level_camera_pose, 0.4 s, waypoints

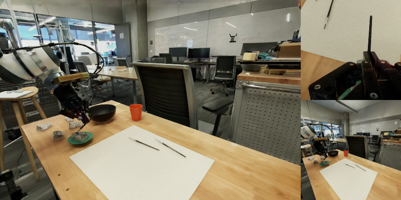R -273 267 558, 60 75 -28, -43 1 -90, 4. Camera 387, -1 31 95, 100 2 0
R432567390560575472457501410004

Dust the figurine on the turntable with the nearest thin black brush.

R435566387559575470454501411000
